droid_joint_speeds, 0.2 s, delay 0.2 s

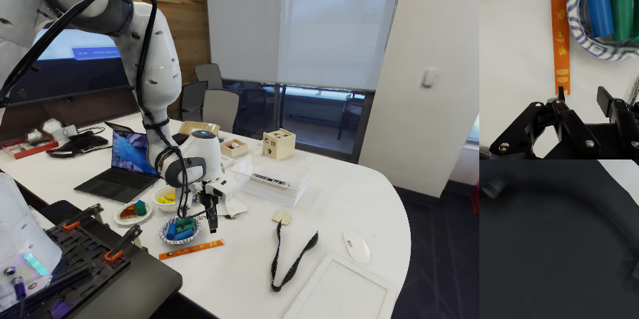R joints -34 39 5 -137 -9 176 23, 422 -201 76, 3 4 -100, 70 71 5, 46. Camera -49 -614 642, 76 47 -45, 52 -85 -2

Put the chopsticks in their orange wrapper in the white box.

[-0.04, 0.01, 0.03, 0.01, 0.01, -0.01, -0.06, 0.48]
